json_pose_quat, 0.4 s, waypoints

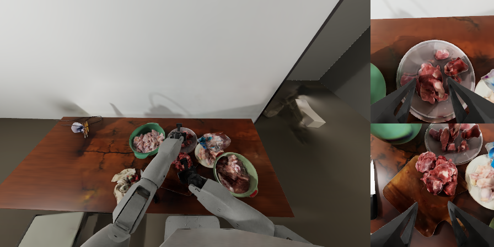R 405 65 119, 51 26 -82, 42 -91 -2, 66. L 702 111 95, 60 -5 -80, -7 -100 1, 66. Base. Camera 160 59 922, 63 1 -77, 0 -100 -1
{"right": {"position": [0.405, 0.065, 0.119], "rotation": [0.075, -0.933, -0.200, -0.291], "gripper": 0.066}, "left": {"position": [0.702, 0.111, 0.095], "rotation": [0.015, 0.947, -0.032, 0.320], "gripper": 0.066}, "base": [0.000, 0.000, 0.000]}

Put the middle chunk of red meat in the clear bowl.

{"right": {"position": [0.403, 0.065, 0.119], "rotation": [0.077, -0.933, -0.201, -0.289], "gripper": 0.065}, "left": {"position": [0.662, 0.131, 0.155], "rotation": [0.007, 0.928, -0.031, 0.371], "gripper": 0.067}, "base": [0.000, 0.000, -0.001]}
